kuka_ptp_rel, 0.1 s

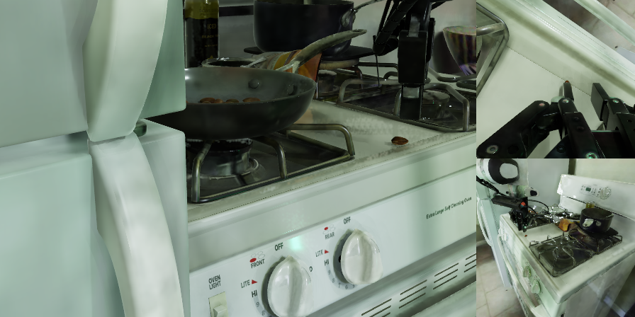R joints 9 -8 10 -141 3 133 -11, 432 159 50, -1 1 -100, -47 88 1, 27. Camera 59 774 209, 69 -65 -30, -68 -73 0

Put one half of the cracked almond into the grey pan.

PTP_REL {A1 0.01, A2 -0.01, A3 0.00, A4 -0.01, A5 0.05, A6 -0.03, A7 0.03}
GRIP(27.4)
